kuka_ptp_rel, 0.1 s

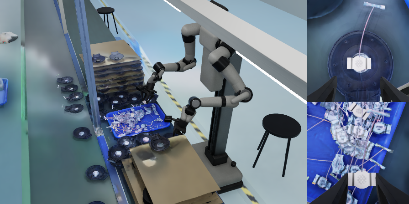R joints 14 16 -18 -127 -13 79 -20, 461 -106 82, 40 20 -89, 41 -91 -2, 38. L joints 28 45 6 -134 9 64 -26, 393 260 52, 37 -18 -91, -45 -89 -1, 58. Torso joints 709. Base. Camera 969 1531 1245, -27 -78 -56, -94 33 0

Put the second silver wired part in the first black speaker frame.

R: PTP_REL {A1 0.00, A2 5.18, A3 1.45, A4 -1.34, A5 1.31, A6 -2.38, A7 -3.57}
R: GRIP(0.0)
L: PTP_REL {A1 1.09, A2 0.81, A3 1.03, A4 -0.67, A5 0.25, A6 0.06, A7 -0.43}
L: GRIP(64.8)
